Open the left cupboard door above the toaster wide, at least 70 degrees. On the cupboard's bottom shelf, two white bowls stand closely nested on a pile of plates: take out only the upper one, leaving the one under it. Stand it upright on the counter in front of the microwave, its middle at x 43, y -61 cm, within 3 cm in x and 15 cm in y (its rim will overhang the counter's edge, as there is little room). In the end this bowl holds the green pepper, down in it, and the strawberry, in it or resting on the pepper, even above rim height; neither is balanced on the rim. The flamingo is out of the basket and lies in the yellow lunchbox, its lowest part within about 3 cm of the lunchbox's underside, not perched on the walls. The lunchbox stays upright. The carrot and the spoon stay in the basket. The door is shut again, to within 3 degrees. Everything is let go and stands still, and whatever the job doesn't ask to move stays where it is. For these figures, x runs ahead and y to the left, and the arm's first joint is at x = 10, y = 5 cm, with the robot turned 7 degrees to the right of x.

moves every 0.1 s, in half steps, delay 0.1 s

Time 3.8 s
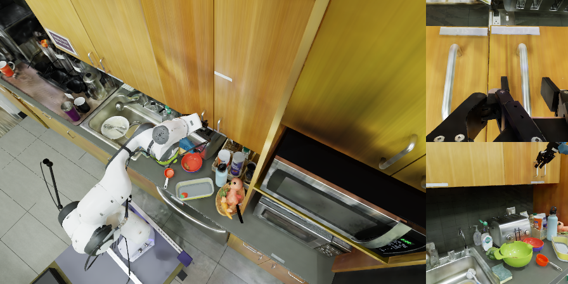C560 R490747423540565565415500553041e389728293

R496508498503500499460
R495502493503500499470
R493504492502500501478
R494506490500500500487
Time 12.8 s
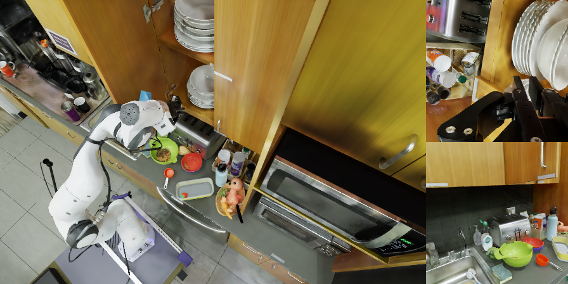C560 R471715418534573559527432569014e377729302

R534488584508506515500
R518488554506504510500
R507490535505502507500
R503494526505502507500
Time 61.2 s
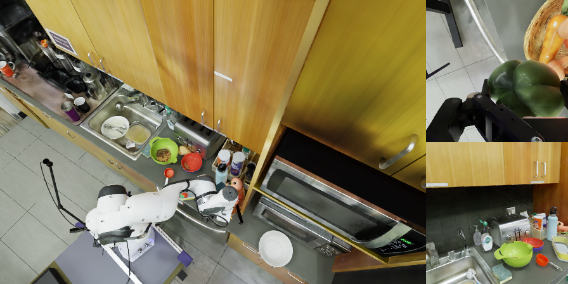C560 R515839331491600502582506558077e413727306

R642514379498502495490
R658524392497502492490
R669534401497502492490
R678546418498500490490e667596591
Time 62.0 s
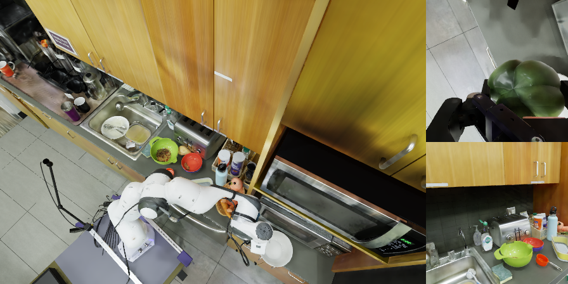C560 R561845305506599513583488554077e447745329

R658576461508500493490
R629598471504502497490
R606612477499502502490
R576610482496502504490
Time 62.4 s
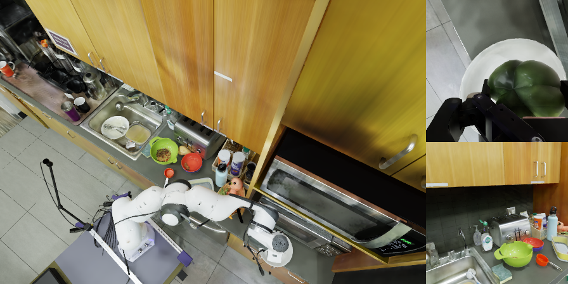C560 R584860299510598517582482554077e466765326

R556598486495502506490
R539570489496504504490
R530544490496506503490
R521520490499508502490
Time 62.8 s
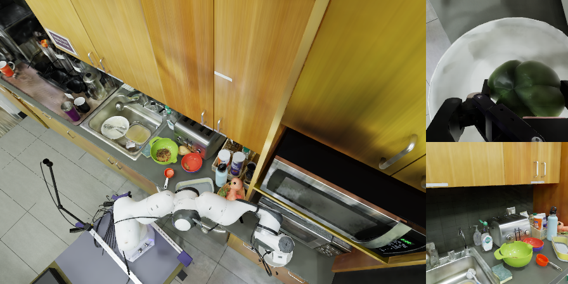C560 R590874299508599514581485557077e473778323

R516506490499508502490
R512496490502510501490
R505496489501510503490
R501494489501510503490
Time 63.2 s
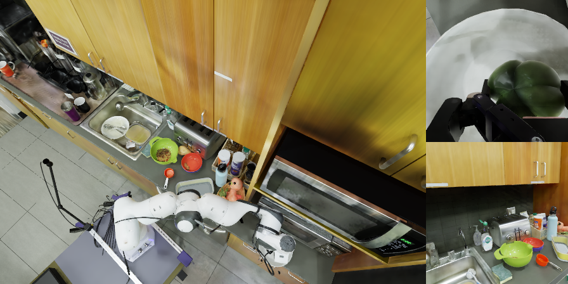C560 R593877299508599513581486557077e475782323

R498494490501510503490
R498494490501510503490
R498494490503510504490
R498494490501506503490
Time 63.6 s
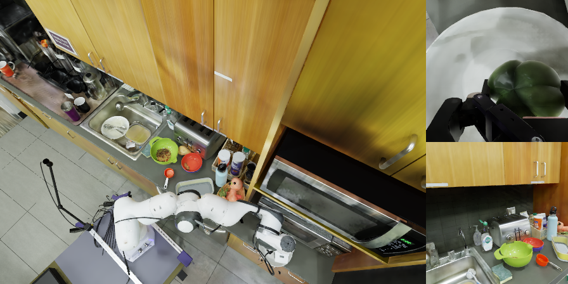C560 R593877299508599513582486556077e475782322

R498496490
R496496494
R496498498
R497498501
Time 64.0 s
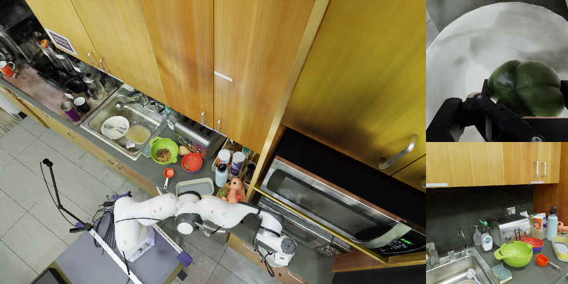C560 R593876297508599514583486554077e475782321

R496498503
hold
hold
hold
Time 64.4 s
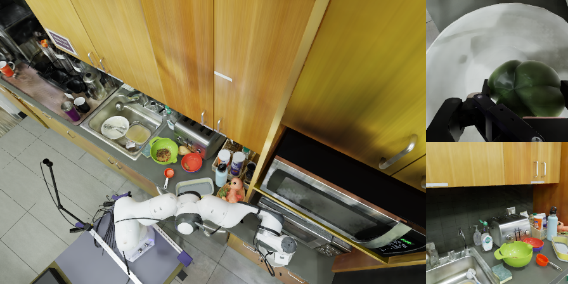C560 R593876298508599513583486554077e475782321

hold
hold
hold
hold
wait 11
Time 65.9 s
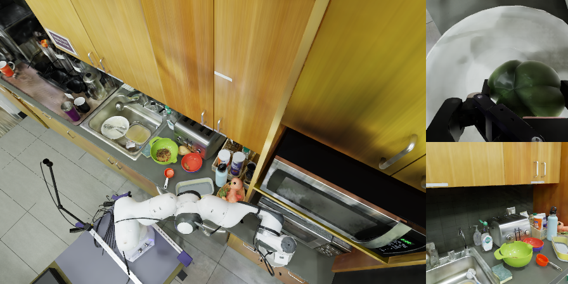C560 R592876298507599513583486554077e475782321

hold
R501500498501500498514
R503500499500500500511
R503500499501500498511
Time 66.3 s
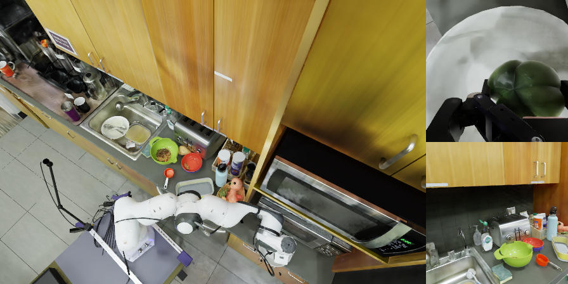C560 R592876298507599513583487554082e475782321

R503500499501500498507
hold
hold
hold
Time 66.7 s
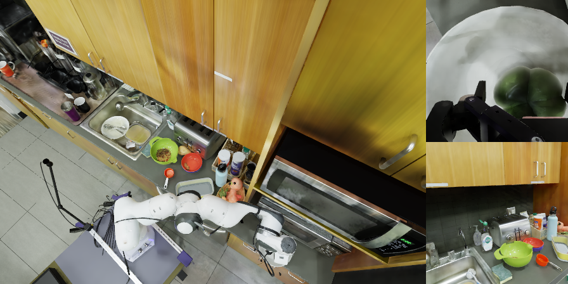C560 R592876298507599513583486554088e475781321

hold
hold
hold
hold
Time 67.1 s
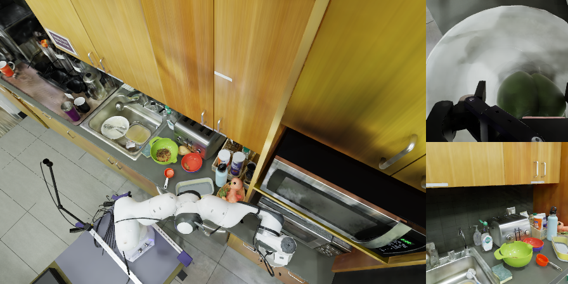C560 R592876298508599513583486554088e475781321

R500474500
R496448500505500498500
R476414503507498495500
R456388507509496496500
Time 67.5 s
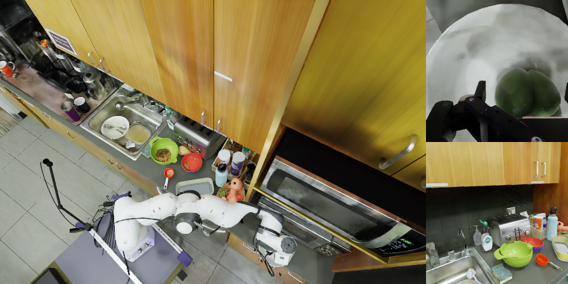C560 R593871297510599514583484554088e473777322

R411388520508490497500
R376396533505484498500
R339416549503476499468
R316432559499468497468
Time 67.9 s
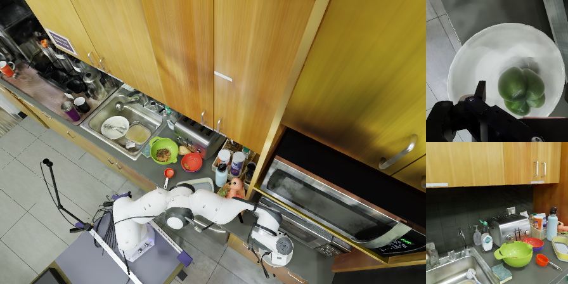C560 R584857298512598517579481558087e465764324

R303450571497460496470
R295464578496452494480
R295474582497444492489e317366446
R300478585498440490500
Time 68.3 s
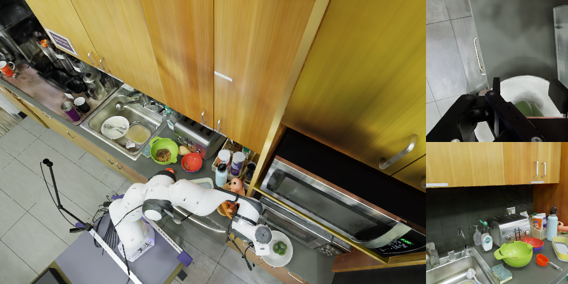C560 R556850310509598515562482576056e443741326

R309476585499434488500
R319470588501430485500
R331470587501422485500
R342470586503416486500
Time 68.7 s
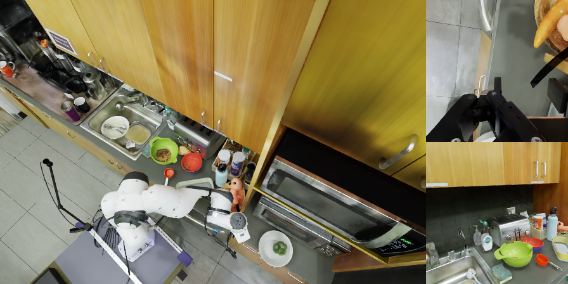C560 R527851323505599515529484594056e421729315

R362474578504414488500
R383478571502414492500
R405484560499414493500
R419490553497414496500
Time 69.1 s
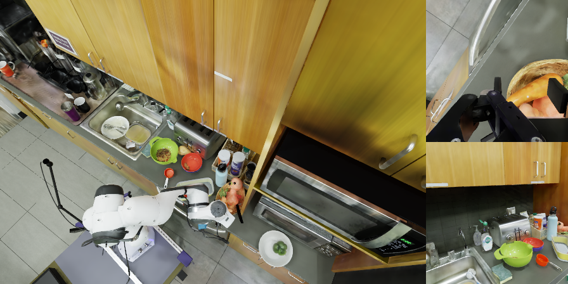C560 R504851338499598518482482597056e406726303

R428494549496412500500
R434494547493412501500
R437494544493414501500
R439494545493414501500
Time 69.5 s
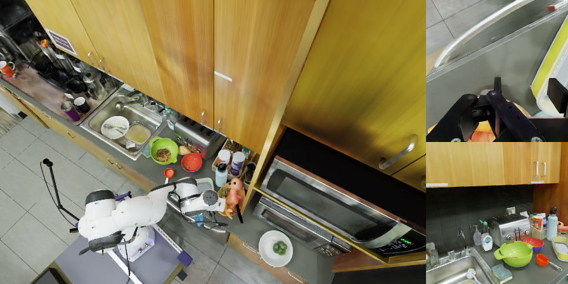C560 R489853349490599514438483577056e402727299

R440496548492414503500
R440498548492414503500
R440512557490416511500
R439528563487418521500
